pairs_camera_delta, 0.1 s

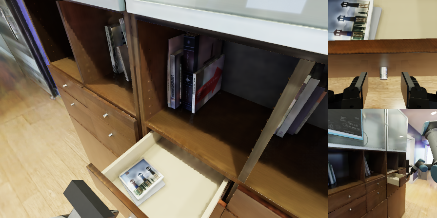R -103 256 398, 36 35 86, 77 41 -49, 36. Camera 430, 0 -77 -64

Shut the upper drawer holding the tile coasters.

position x=+0 y=+0 z=+2 rotation rx=+0.0 ry=-0.1 rz=+0.0
